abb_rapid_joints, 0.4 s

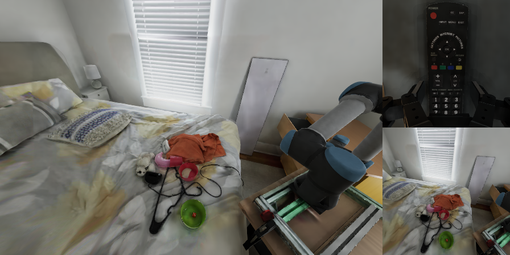R joints -269 -28 102 -163 -90 -51, 141 -584 -130, 0 0 -100, -62 -79 0, 62. Camera -61 661 696, 75 -35 -57, -41 -91 3
MoveAbsJ [-269.2,-28.3,101.7,-163.4,-90.0,-51.2], vmax, fine, tool0;
g_MoveTo 61.7;

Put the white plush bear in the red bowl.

MoveAbsJ [-269.2,-43.3,106.5,-153.3,-90.0,-51.2], vmax, fine, tool0;
g_MoveTo 61.6;
